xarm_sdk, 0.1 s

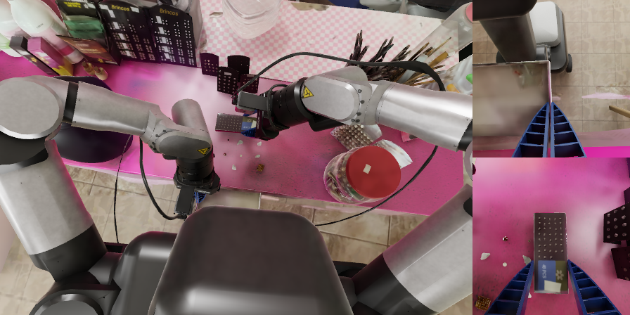R 376 -21 48, 3 55 -84, 100 -3 1, 47. L 164 103 -22, -47 4 -88, 7 100 0, 3. Camera 134 -11 718, 21 2 -98, 8 -100 0
right.set_servo_cartesian([376.0, -20.5, 48.2, 179.0, -33.3, 88.9])
right.set_gripper_position(390)
left.set_servo_cartesian([164.0, 102.8, -22.5, 179.7, -28.2, 176.3])
left.set_gripper_position(23)

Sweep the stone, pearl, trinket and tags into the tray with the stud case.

right.set_servo_cartesian([376.5, -19.7, 43.8, 179.0, -33.3, 88.9])
right.set_gripper_position(349)
left.set_servo_cartesian([164.0, 102.6, -22.3, 179.7, -28.2, 176.2])
left.set_gripper_position(0)
